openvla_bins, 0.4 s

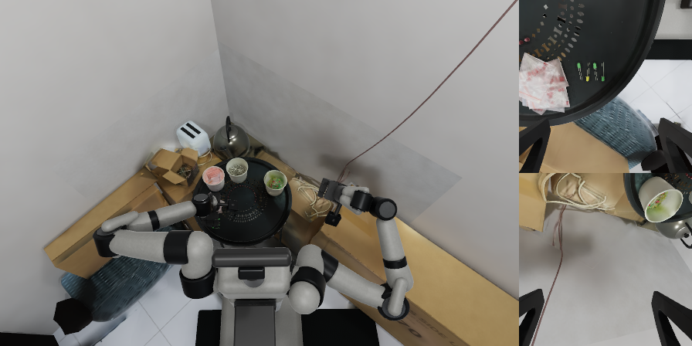R 267 66 1065, -6 -5 100, -94 -32 -7, 89. L -192 176 1227, 1 51 86, 1 86 -51, 89. Camera 1305, -2 -51 -86

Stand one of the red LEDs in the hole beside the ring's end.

168 96 146 123 106 213 253 128 128 128 128 128 128 253
